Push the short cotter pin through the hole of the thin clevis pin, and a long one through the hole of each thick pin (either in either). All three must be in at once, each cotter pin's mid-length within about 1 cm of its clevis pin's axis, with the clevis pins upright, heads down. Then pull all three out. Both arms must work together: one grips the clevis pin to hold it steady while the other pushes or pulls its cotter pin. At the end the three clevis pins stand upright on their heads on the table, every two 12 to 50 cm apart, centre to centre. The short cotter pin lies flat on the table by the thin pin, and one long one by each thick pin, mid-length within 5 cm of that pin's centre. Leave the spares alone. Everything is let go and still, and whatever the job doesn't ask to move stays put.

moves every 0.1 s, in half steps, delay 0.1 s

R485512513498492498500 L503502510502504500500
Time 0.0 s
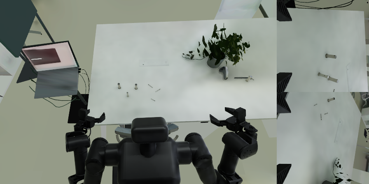C560 R621749358470560574592497539108e608760260 L425788376521561577597496476108e427769250

R471522524494484498500 L505502520502506500500
R441546547488470495486 L508504532504510500490
R420564569483458491486e563462522 L512502539506512500490
R402576576481448489477e579450544 L515506551506516500481
R404580576479446485483 L518506563508520500485e453498553
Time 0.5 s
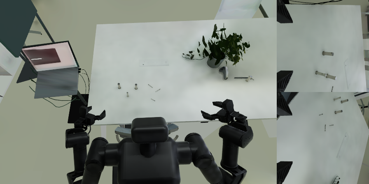C560 R606760372456569557577496564093e618754268 L428789384529557577594497467097e422770257

R400582580479442481477 L516508571508522498480
R401578582481438477484 L518510573508522498486
R409572581482432473477 L520510575508522498479
R422558571486436473483 L520510577508522498485
R463538548491458478489 L509506546504512498490
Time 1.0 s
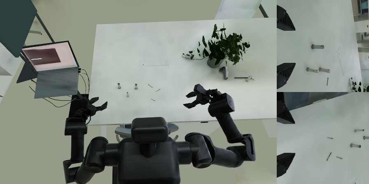C560 R583778390449584521534498594065e633739294 L432791401544551574586498450072e413769270

R469532550494452472484 L508506538504512498488
R456538565498434464487 L515506549506516498490
R446536571502422460479e426510642 L513506555506516498485
R446528571506422460485e419500631 L513504553506516498489
R458520565510434465482 L509506546504512498488
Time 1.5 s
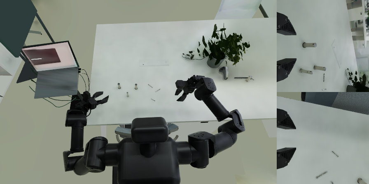C560 R572789405477597494472499596038e625733326 L436792414556546569578499437051e410768286

R463520556512442469488 L508504540504510498492
R472518542513452475487 L508502532504508498492
R476514533511460483491e472474540 L503502526502508498495
R487508523507474490493e488470527 L503502518502506500495
R495502516505484490500 L501502516
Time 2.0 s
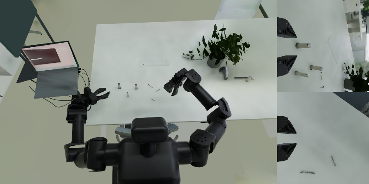C560 R565794415498600499436499577021e614731341 L437793422562543566573500432040e410767295

R496502508504492496500 L502502508
R496502502
hold
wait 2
Le476482499
Le452464497
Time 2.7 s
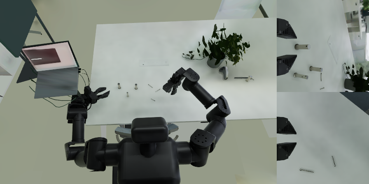C560 R564794416500600501433499574019e613730342 L438793423562542566573500432039e409766297

L496506496e444454497
L500508496e444448501
L496506498
L492504498
L494500500
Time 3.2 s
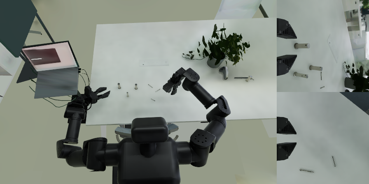C560 R565794416500600501433499574019e613730342 L438793423562543565572500431039e400759297

L494500500
hold
hold
hold
hold
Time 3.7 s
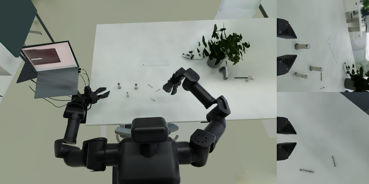C560 R565794416500600501433499574019e613729342 L438793422562543566573500431039e398758296

hold
hold
hold
Re506472508
Re515444513
R506494504e513428515
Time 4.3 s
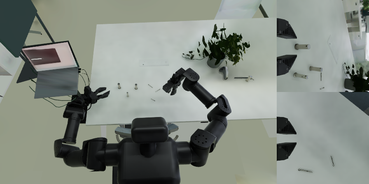C560 R564795416499600500433499574019e613726343 L438793423562543566573500432039e398757296

R504496502e509424516
R506492506e507416516
R507486510e503408516
R509484514502506502500e497402516
R508490508502506502500e489392517
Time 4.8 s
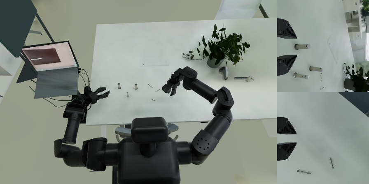C560 R563795415501600500431501573019e614713346 L438793423562543566573500432039e398757296

R510494505e479378521
R514494505500506500500e469364522
R520494507502508500500e459350522
R529492510502510500500e447338523
R537490512502512500500e443338521
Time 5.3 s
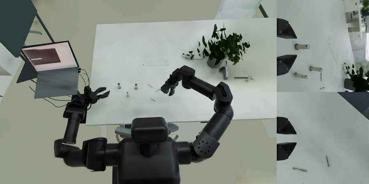C560 R559796414499600499429501570019e612705349 L438793423562543566573500432039e398757296

R545488515504514498500e449350517
R553484519504516498500e457362511
R559482523506518498500e464374506
R566480524506520498500e470386502
R568478526508520498500e478400497
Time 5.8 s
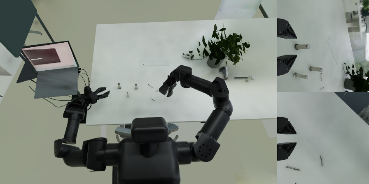C560 R556797413499600497427501568019e608698351 L438793423562543566573500432039e398757296

R568478528508520498500
R568476528508520498500
R551482521506518500500e488436495
R539488516504514500500e484440499
R545484519504514500500
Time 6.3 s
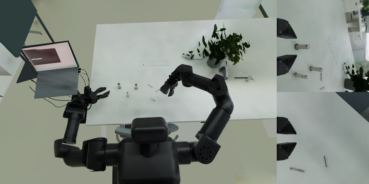C560 R559796413500600498428501570019e607692352 L438793423562543566573500432039e398757296

R551482523506516500500
R549484523506518500500
R533490512504512500500
R526498504502506498500
R520502499
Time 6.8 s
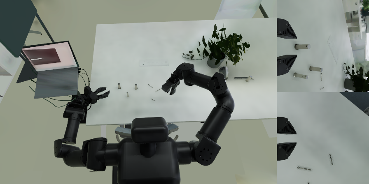C560 R563794416500600500432499574019e606687351 L438793423562543566573500432039e398757296

R512502499
R506502502
R504502500
hold
hold
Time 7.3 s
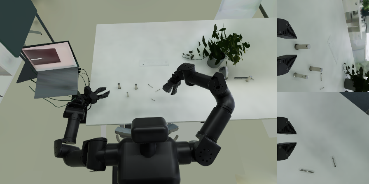C560 R565794416500600500433500574019e605687352 L438793423562543566573500432039e399758297

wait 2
R490504509502490498500 L511514509
R481508517504478496500 L521528519500498498500
R460518530510454491500 L542554532500492498500
R444524543513434489500 L552572541500488500500
R433528548516426491500 L556566537498490498500
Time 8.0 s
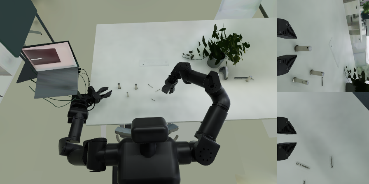C560 R559796421504600507416500555019e599688355 L442801428559543569576501435039e403761300

R433530552520424493500 L544552534498492498500
R433530550520424495500 L530528528
R431530548520424497500 L523512521
R431530550520424501500 L511502511
R431530548518424505500 L506500504
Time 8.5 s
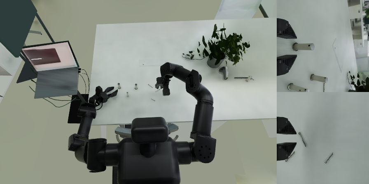C560 R539803437493596529403499478019e578696362 L451810435556543571579499439039e412766306

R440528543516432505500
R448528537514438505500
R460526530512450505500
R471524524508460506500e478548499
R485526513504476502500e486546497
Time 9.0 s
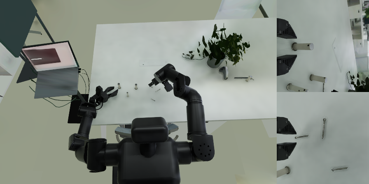C560 R526808446471591531426500433019e567703363 L451810435556543571579499439039e412766307

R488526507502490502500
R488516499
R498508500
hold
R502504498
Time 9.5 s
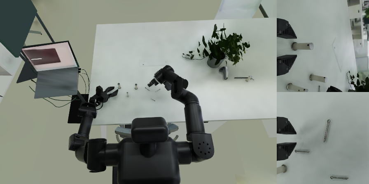C560 R524811448468590530432500427019e564709362 L451810435556543571579499438039e412766307

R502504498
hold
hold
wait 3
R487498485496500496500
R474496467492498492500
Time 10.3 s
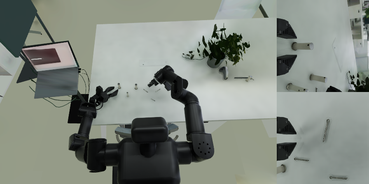C560 R524812447469590529432500427019e563709362 L451810435556543571579499438039e413766307

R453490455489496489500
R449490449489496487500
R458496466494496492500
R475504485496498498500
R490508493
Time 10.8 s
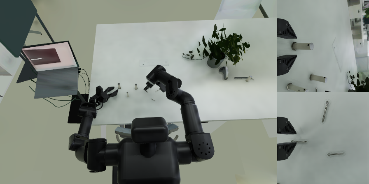C560 R517811437478595521434502425019e556708361 L451810435556543571579499438039e413766307

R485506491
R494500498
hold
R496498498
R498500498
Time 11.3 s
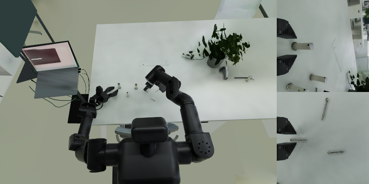C560 R515812437477595521433500425019e556710361 L451810435556543571579499438039e413766307

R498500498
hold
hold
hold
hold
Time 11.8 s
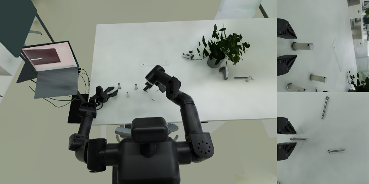C560 R515812436476595520433499425019e556711361 L451810435556543571579499438039e413766307

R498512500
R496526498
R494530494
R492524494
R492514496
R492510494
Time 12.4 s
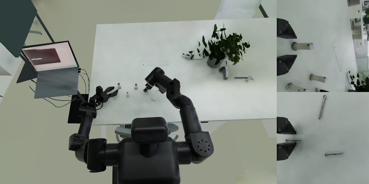C560 R515817437477595521433500425019e555715360 L451810435556543571579499438039e413766307

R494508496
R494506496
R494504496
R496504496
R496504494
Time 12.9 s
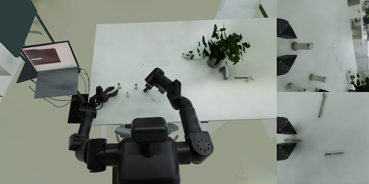C560 R515818437477595521433500425019e554717360 L451810435556543571579499438039e413766307

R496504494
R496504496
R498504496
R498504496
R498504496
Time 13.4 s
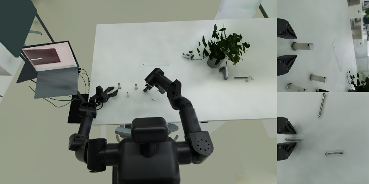C560 R515818437476595521433500426019e554718360 L451810435556543571579499438039e413766307

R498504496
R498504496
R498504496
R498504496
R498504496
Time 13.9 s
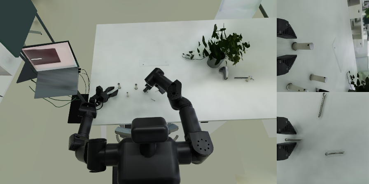C560 R515818437477595521433500426019e554718360 L451810435556543571579499438039e413766307

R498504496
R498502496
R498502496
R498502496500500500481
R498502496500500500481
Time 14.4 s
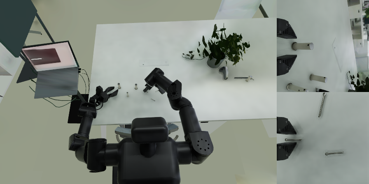C560 R514817437476595521433500426016e554718360 L451810435556543571579499438039e413766307

R502502500500500500488
R508502504
R508502504
R508502504
R508490496500504498498
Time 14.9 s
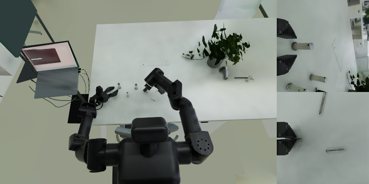C560 R513817436475595520433499426003e557718360 L451810435556543571579499438039e413766307

R507480488500508498498
R504480464500524500498
R497480448502538500498
R490486426500544502498
R489490416500550504498e605572474
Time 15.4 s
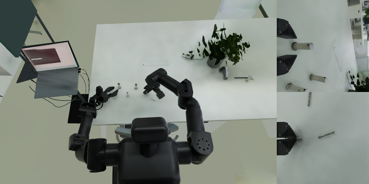C560 R514816428482595525420501440003e569719360 L451810435556543571579499438039e413766307

R495492410500554504498e602584462
R498492402498558502498e595586452
R502494404496554502498e575574452
R499498412496544502498e554560457
R497502440500530502498
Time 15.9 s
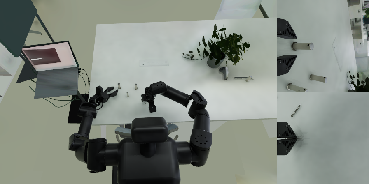C560 R513815405495595530401500483003e588735352 L451810435556543571579499438039e413766307

R496502458502524502498
R501510482502514500498
R502516496502506500498
R504508506
R502502506
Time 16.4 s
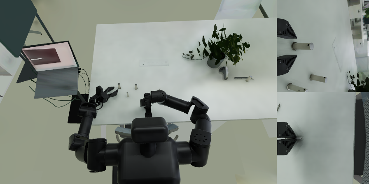C560 R511817399498595531400499494003e591742347 L451810435556543571579499438039e413766307

R502500506500500500514
R504500506500500500510
R504500506502500498507
R504500506
R504500506
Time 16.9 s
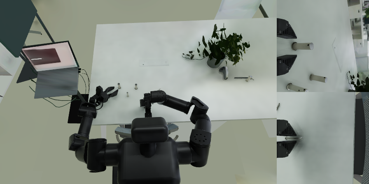C560 R511817399498595531400499494011e591742348 L451810435556543571579499438039e413766307

R504500504
R504500504
R504490508496500500500
R505480510492500498500
R503478524480502497505
R496478536468502500505
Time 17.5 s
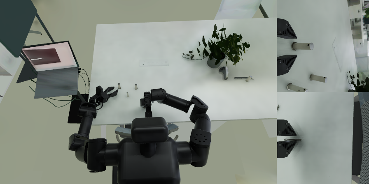C560 R512817398499598521400500493012e587739350 L451810435556543571579499438039e413766307

R499480546472502500505
R500484542478502497500
R499490526484502497500
R499490520490502499500e457468517
R501494512e482478509
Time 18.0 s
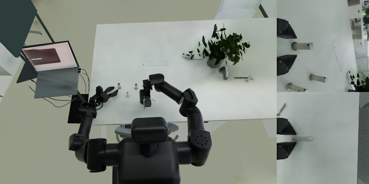C560 R511815404499600499400499494016e573732357 L451810435556543571579499438039e413766307

R505492512
R500494506
R500494506
R500494506
R500496504
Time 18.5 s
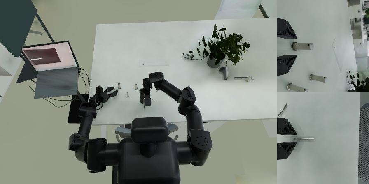C560 R512814405500600499400500494016e571730358 L451810435556543571579499438039e413766307

hold
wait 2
R498510500 L509504512500498500500
R496520498502498500500 L517508525
R496522494 L530510536
R500522492 L533508544
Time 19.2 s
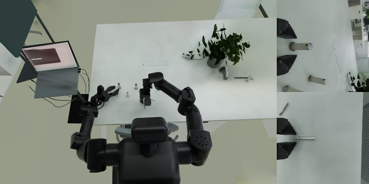C560 R511816406500600501400500494016e570730357 L454812440555543572579499439039e416766310

R500514494 L526504535
R502510496 L515502521
R500508496 L505502510
R500508496 L504500502
R500508496
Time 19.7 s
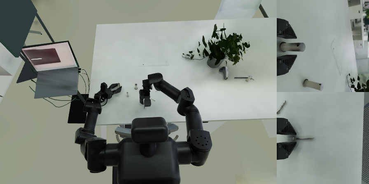C560 R511818406500600501400500494016e569730357 L458813445555543572580499439039e420766317

R500510496
R502508496
R500506494
R500506494
R502506494
R502506494
R502504496
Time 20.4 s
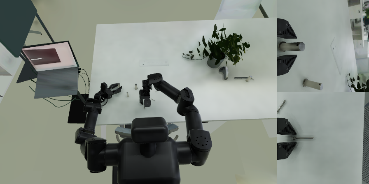C560 R511819406500600501400500493016e569731357 L459813445555543572579499439039e420766317

R502504496
R502504496
R502504496
R502504496
R502504496
R502504496
R502504496
R502504496
R502504496
R502502498
hold
R502502498498500500484 L500500500500500500461
R502502498498500500483 L500500500500500500461
R504502500500500498489 L498500500500500500472
R504500502500500498495 L500500500500500500481
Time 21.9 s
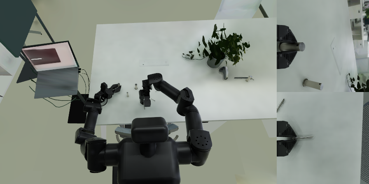C560 R510819405499600500400499493006e569731357 L459813445555543572579499439019e420766316

R504500502500500500495 L500500500500500500481
R504500502500500500495 L500500500500500500481
R506480498500502496495 L502484496
R508460494498502494495 L505466490
R508442473485512481495 L518428473502508500490
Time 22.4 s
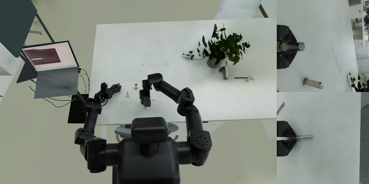C560 R512816403503600498400503494006e568729358 L459811443555544571579499439019e417765314

R520434457472524466495 L528400458504514500490
R513438447464528466495e447464511 L544406431504520500490
R517444447462530466495e439432516 L559426408502524500490
R524450463464536474495 L568464392500528500490
R527456474467542480495 L572486386502530498490
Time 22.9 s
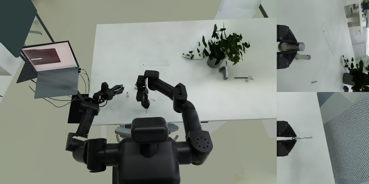C560 R516804388523590463405529511006e562723359 L469793426566543562569500427019e408764304

R524474491480556493495 L571498382500530498490
R510484497490568503495 L571498382500530500490
R500490502505572512495 L570514388502530500490
R488498505519572511495e624408499 L568534392500528498490
R490496503528568504495e603400488 L551562417498520500490
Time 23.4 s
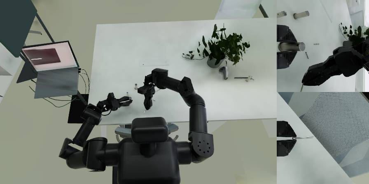C560 R517802384493585448425530559006e575710362 L487795397580543542547500412019e403763293

R498496504534564494495 L537576442500514500490
R494494498535560486495 L526570460498510498490
R492492494535556478495 L520560469498508498490
R489488491531546474495 L511538485
R487486491525540475495 L506528494
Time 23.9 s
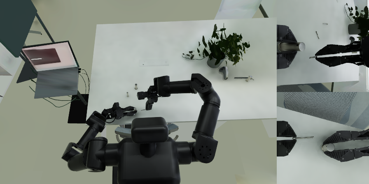C560 R517805385486598488481509598006e587693360 L495812384584543533536500407019e406766289

R486488493517530477495 L502510500
R483490491511522481495 L502506500
R476492499507514490495 L500506500
R468494502504506496495 L500504500
R476494503 L500504500
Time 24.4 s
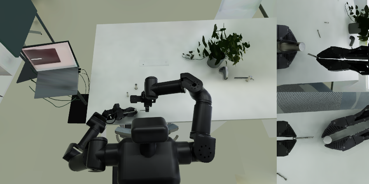C560 R516805383500600499501501600006e576693362 L495813384585542533536501407019e407767289

R482494501e494514502 L500506500
R488492505e502514502 L500504500
R486492503 L500504500
R490492505 L500504500
R492494504 L498504498
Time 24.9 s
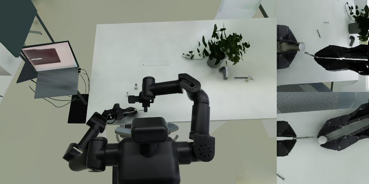C560 R513805383501600499501500600006e574695362 L495813384585542533536500407019e407767289

R492494502 L498504498
R492492504 L498504498
R494494502
R496496502
R498496502
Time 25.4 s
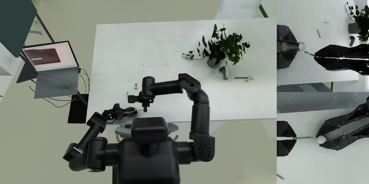C560 R513804383500600500501500600006e574695362 L495813384585542533536500407019e407767289

hold
hold
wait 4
R500500502500502500495
R500500502500504500495
R500500502500506500495
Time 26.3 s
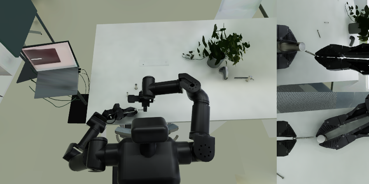C560 R512804384500600500503500600006e574695362 L495813384585542533536500407019e407767289

R500502500
R498502500
R496502500
R496502498
hold
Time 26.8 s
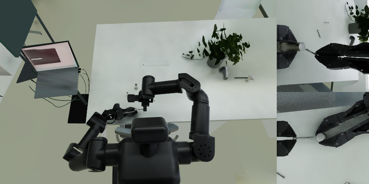C560 R512804384500600500504500600006e573695362 L495813384585542533536500407019e407767289

hold
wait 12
R494500500
R490500501
R492500500
hold
